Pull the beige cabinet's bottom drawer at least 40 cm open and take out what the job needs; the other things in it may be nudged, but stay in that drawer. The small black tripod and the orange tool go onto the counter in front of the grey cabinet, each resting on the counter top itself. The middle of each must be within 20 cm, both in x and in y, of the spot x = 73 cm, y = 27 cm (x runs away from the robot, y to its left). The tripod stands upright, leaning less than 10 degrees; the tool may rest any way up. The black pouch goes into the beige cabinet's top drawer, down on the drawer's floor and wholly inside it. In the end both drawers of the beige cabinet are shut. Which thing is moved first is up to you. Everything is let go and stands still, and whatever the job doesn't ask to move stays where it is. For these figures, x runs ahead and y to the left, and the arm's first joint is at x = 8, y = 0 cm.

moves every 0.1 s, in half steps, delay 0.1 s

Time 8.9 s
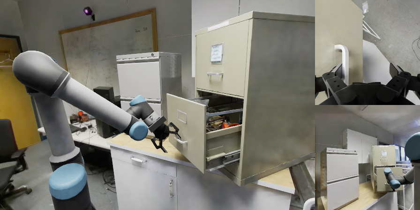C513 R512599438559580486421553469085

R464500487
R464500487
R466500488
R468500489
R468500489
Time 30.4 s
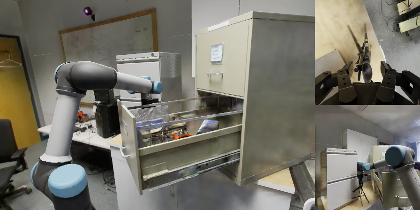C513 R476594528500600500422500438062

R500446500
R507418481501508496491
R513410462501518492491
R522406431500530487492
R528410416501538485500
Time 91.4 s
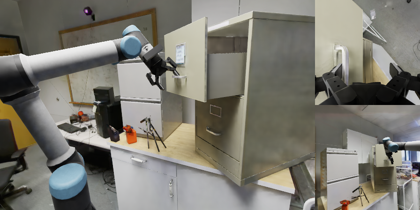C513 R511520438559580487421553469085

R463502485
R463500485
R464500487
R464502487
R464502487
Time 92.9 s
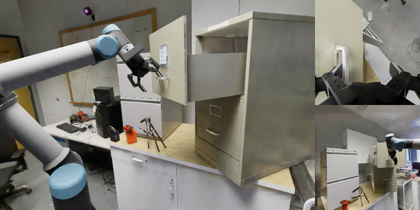C513 R491520430559580487421553469085

R479502493
R479502493
R477502492
R483502494
R492500497
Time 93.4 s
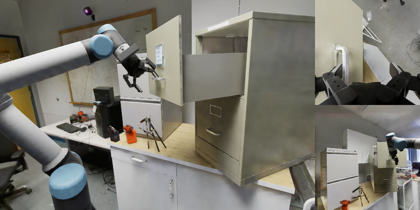C513 R488520429559580487421553469085

R500498500
R502494501
R500490500
R496482499
R496476499
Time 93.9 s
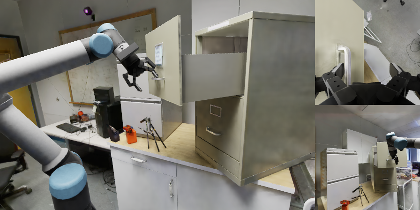C513 R488519429559580487421553469085

R487462495
R479452493
R469452493
R465456496
R451450506497504501481
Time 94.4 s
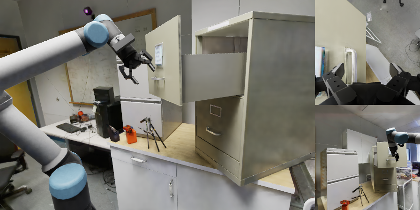C513 R483510428559580487421553469085

R442438515495506502481
R440436538487510502483
R445440553480510502500
R455450554479506499500
R461458544484502498500
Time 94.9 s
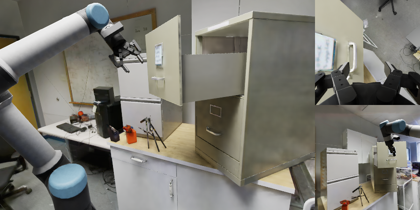C513 R471496436556579475418548468066

R477478524491500497500
R490490511
hold
hold
hold
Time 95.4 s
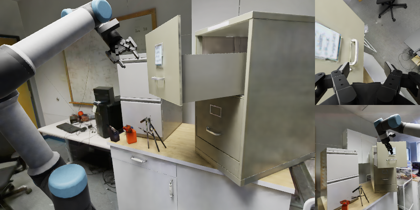C513 R468494439557577471419548466066

R503510516501498503500
R507536564505492510500
R511576636508484520500
R507622708511474529500
R490662762514466537500
R486616682510476527500
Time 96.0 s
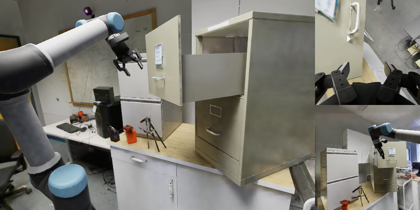C513 R470509466549585482417539460066

R464640697511472529500
R435680732513466536500
R440660706510470531500
R414672694509470533500
R379702703510466538500
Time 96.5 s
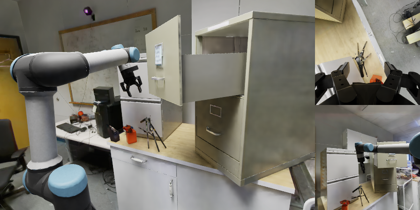C513 R459544514528596500421523443066

R390680678509470535500
R377676649508472532500
R355686640509470535500
R371666620508474531500
R377644588507476528500
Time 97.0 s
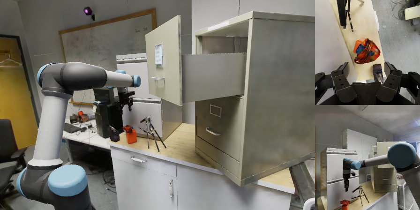C513 R427590555496599512434506425066

R380638570506478525500
R359658575505474527500
R408600539502486518500
R459546515502494507500
R489514502
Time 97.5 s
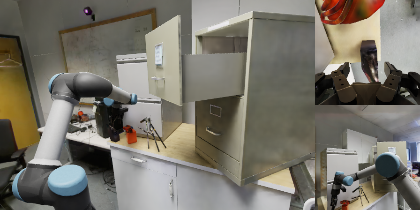C513 R406614566480597514443500418066

R498504499
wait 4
R496510501
R493520502497498501500
R491528501
R490528503
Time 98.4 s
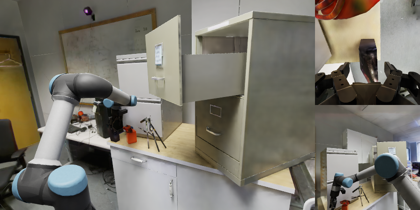C513 R405617566480597513444499417066

R490528503
R490528503
R493530502
R492530504
R494530504
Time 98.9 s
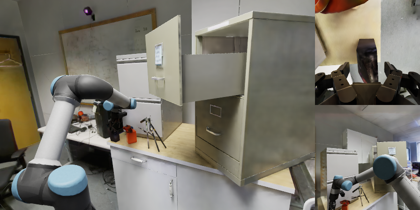C513 R403622567480597513444500417066

R495530502
R495532502
R493532502
R495522502500500500460
R498512499500500500460
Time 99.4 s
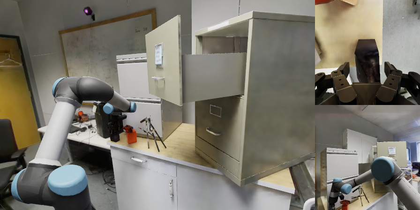C513 R402628568480597513444500417064

R501504498500500500460
R501504498498500499460
R501504498498500499465
R500502500500500500467
R500502500500500500467
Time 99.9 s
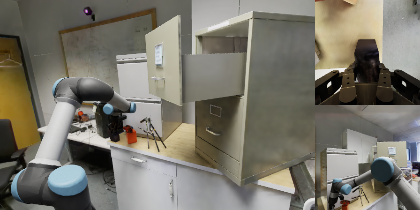C513 R402628568480597513444500417034

R500502500500500500467
hold
hold
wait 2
R502468501
R502434501
